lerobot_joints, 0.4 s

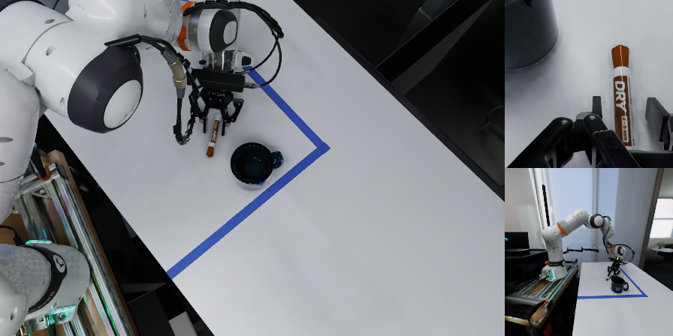R joints 28 58 2 -87 -19 103 -11, 457 187 19, -41 -55 -72, -80 61 -1, 46. Camera 366 -198 981, 13 24 -96, 88 -47 0
{"j1.pos": 28.5, "j2.pos": 57.6, "j3.pos": 1.7, "j4.pos": -87.3, "j5.pos": -19.0, "j6.pos": 103.0, "j7.pos": -10.9, "grip.pos": 51}

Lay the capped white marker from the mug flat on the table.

{"j1.pos": 28.5, "j2.pos": 53.8, "j3.pos": 2.8, "j4.pos": -85.1, "j5.pos": -18.0, "j6.pos": 96.3, "j7.pos": -12.4, "grip.pos": 55}
